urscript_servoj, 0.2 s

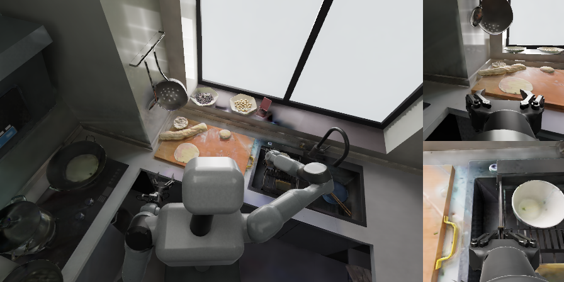R joints 33 29 -108 82 137 -16 28, 536 -466 -1, 35 -12 -93, -34 -94 0, 11. L joints 99 -74 -34 -128 -12 17 1, 409 215 153, 95 -13 -30, -14 -99 1, 89. Camera -191 -16 1377, 56 -4 -83, -3 -100 2
servoj([0.5840, 0.5069, -1.8844, 1.4338, 2.3960, -0.2714, 0.4925]) # right
rq_move(223) # right
servoj([1.7297, -1.2923, -0.5869, -2.2390, -0.2096, 0.3020, 0.0152]) # left
rq_move(0) # left

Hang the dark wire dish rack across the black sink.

servoj([0.5439, 0.5278, -1.8854, 1.4037, 2.3997, -0.2506, 0.4676]) # right
rq_move(255) # right
